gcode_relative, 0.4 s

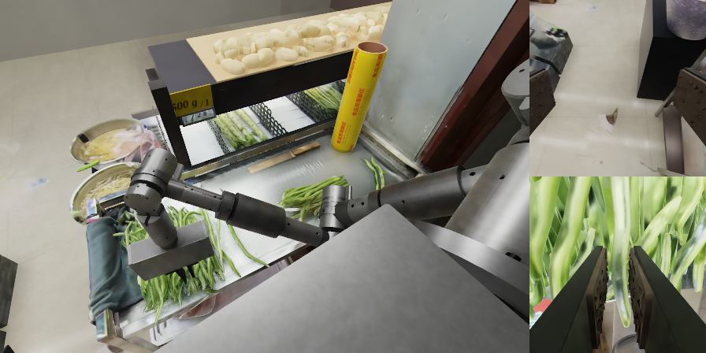R 366 6 54, 0 0 -100, -17 -99 0, 12. L 438 455 -15, 79 3 -61, 2 -100 -2, 78. Base. Head -32 49. Camera 74 -32 661, 56 -35 -75, -53 -85 0

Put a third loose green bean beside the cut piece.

T1 G91 G1 X0.3 Y0.4 Z0.6 A0.2 B-0.2 C0.0 S5.1
T2 G91 G1 X0.0 Y0.0 Z0.0 A0.0 B0.0 C0.0 S77.6
